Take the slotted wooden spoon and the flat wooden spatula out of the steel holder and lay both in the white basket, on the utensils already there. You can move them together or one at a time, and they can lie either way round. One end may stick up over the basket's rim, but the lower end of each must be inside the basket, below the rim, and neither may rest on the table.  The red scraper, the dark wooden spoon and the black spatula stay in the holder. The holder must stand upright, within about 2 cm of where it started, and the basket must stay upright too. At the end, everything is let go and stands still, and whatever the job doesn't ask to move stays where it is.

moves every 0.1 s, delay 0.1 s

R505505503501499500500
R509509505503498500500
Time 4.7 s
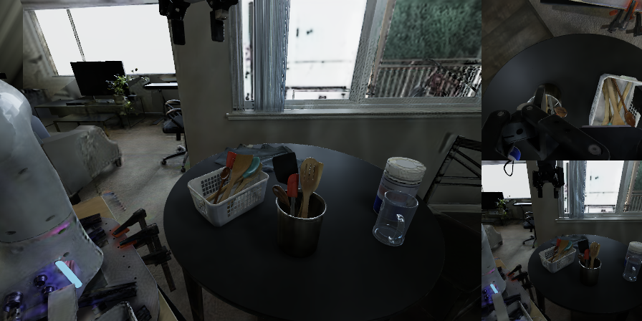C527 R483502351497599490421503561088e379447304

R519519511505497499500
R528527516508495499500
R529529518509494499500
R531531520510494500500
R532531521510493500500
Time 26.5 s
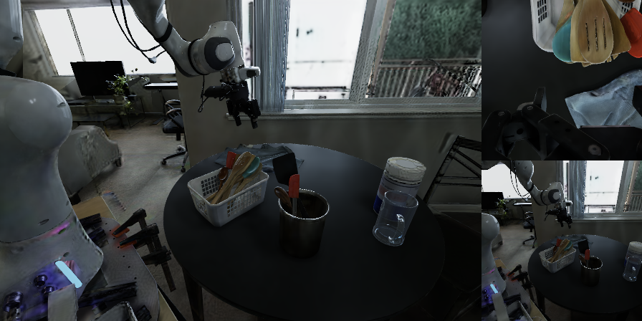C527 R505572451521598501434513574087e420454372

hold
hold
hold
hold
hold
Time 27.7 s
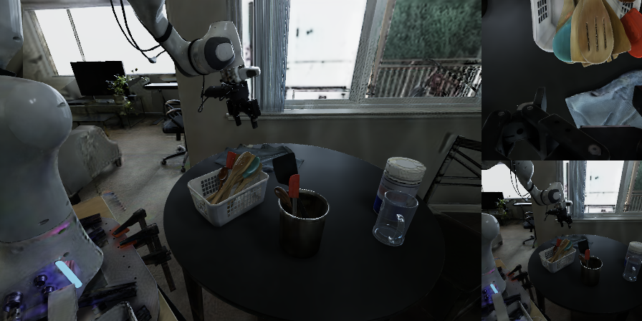C527 R505572451521598501435513574087e420454372

done
